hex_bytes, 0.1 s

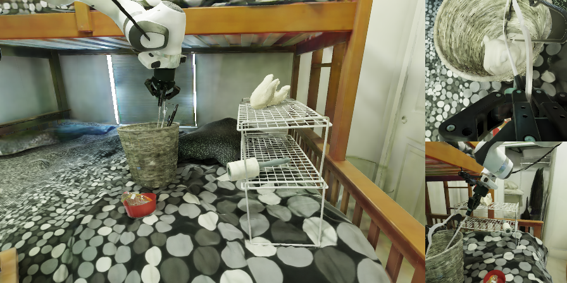R -201 125 893, -26 86 44, 96 27 4, 5. Camera 505, 0 30 95, 100 0 0

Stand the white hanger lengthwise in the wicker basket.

81C8117D98008008007EE
